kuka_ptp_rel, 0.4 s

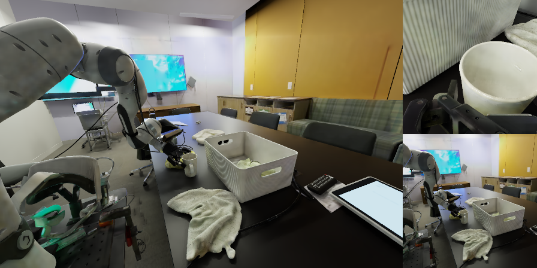R joints 40 53 16 -96 -75 96 -30, 510 327 71, 58 -70 -42, -77 -64 1, 89. Camera 309 -341 445, 36 88 -30, 92 -39 -5

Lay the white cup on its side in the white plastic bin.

PTP_REL {A1 0.03, A2 -0.04, A3 0.00, A4 -0.05, A5 0.02, A6 -0.02, A7 0.01}
GRIP(89.0)
